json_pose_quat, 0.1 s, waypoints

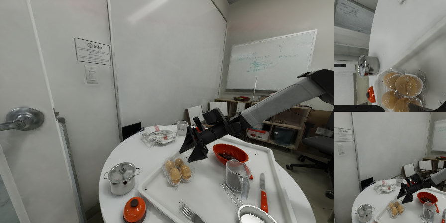R 608 169 104, 69 48 -55, -24 -56 -79, 70. Camera 411 535 400, 62 -74 -25, -76 -64 2
{"arm": {"position": [0.608, 0.169, 0.104], "rotation": [0.379, -0.836, 0.274, -0.286], "gripper": 0.070}}

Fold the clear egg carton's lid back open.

{"arm": {"position": [0.611, 0.182, 0.147], "rotation": [0.394, -0.829, 0.255, -0.304], "gripper": 0.071}}
